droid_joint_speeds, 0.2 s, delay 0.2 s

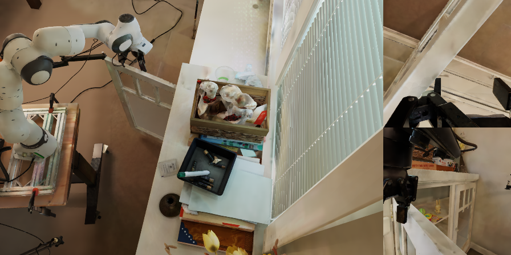R joints 28 24 10 -101 -10 129 34, 547 393 -120, 8 2 -100, -16 99 0, 70. Camera 759 -647 1150, 2 45 -89, 100 -4 1

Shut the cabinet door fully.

[-0.10, -0.42, -0.03, -0.67, -0.05, 0.43, -0.14, 0.20]
